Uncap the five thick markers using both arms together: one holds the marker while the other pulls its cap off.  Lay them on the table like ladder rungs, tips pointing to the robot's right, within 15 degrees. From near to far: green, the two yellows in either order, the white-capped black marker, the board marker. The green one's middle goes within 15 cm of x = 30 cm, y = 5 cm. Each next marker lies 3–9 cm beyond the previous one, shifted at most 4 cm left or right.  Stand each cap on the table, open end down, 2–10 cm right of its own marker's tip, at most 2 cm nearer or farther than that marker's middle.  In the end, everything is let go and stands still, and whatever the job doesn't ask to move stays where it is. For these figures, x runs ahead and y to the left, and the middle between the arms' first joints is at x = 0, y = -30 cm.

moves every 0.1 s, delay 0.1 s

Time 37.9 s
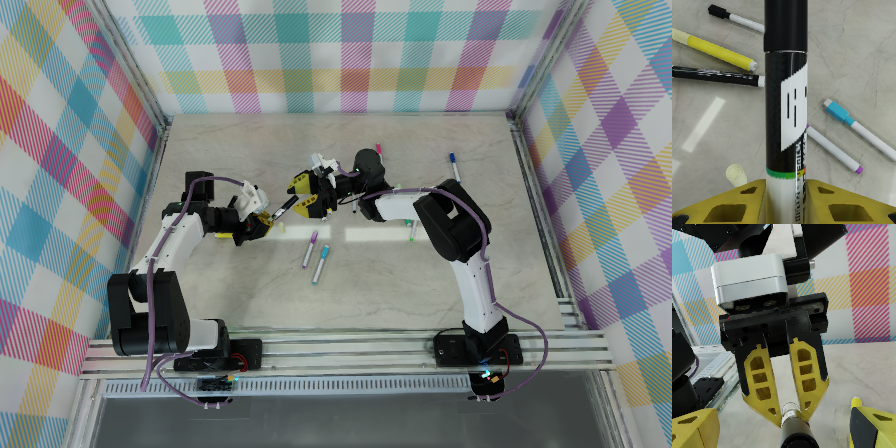C561 R475697375405497468468521592047 L463712369575559529541493409015

R496505504499502499464
R496506502499501499484
R496506501499501499487
R496506501499501499487
R496506501499501499487
R498499506501502501490 L496508497496498502490
R501492511504504503490 L493515494493497504490
R505483516507506505490 L488524488488495508490
R507474520509508508490 L483534482483493511490
R511464525513510511490 L478542475479492514490
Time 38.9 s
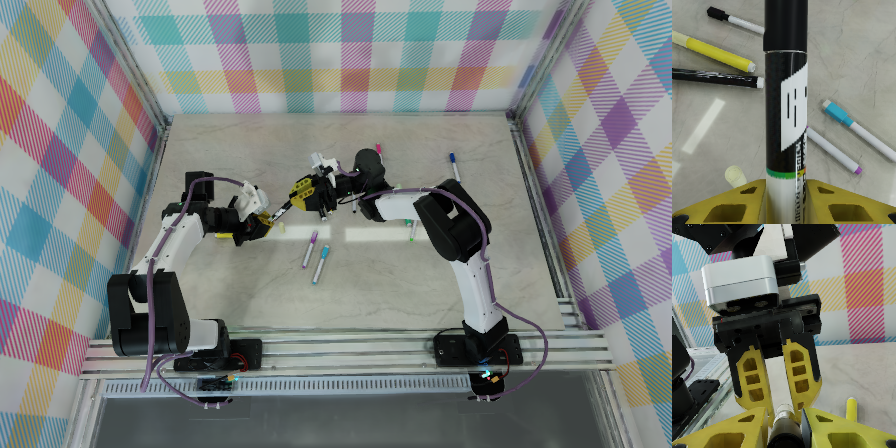C561 R475697376405497470470521593014 L464712369575559529540493409015

R515454531516512513490 L474551468474490517490
R519444531518513515490 L473555464471490518490
R519434527521512517490 L476552461470492516490
R501453519513510510490 L484529478479497510490
R485474517504508504490 L487515492487499508490
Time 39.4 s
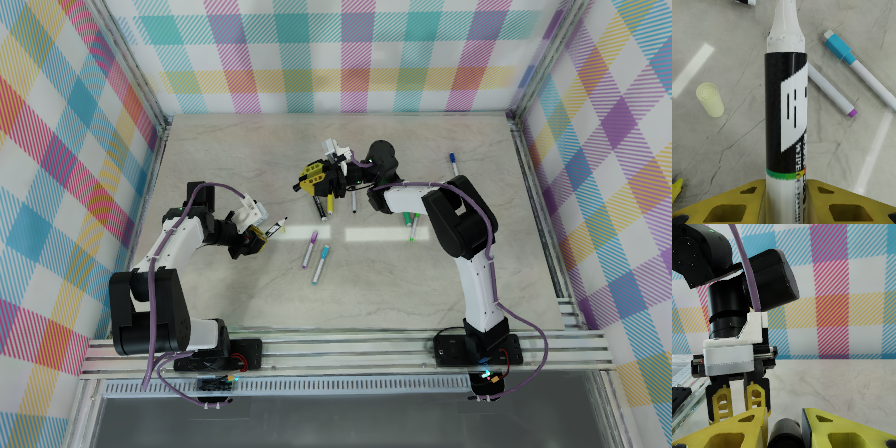C561 R481690384403492478477510597014 L457724362564574522549483415015

R477493519497508499490 L489507500491501506490
R470508525492510495490 L488498512496503507490
R466521533489513491490 L486494520498505508490
R465530539487515489490 L485494522498506508490
R467536540486517487490 L483496523497507509490
